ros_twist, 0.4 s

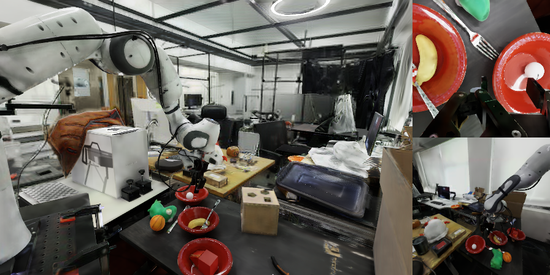R 634 189 124, -11 25 -96, 26 94 22, 56. Camera 164 -563 564, 57 80 -21, 82 -58 1

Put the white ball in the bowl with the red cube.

twist: {linear: {x: 0.050, y: 0.098, z: 0.000}, angular: {x: -0.04, y: -0.14, z: 0.32}}
gripper: {position: 0.056}
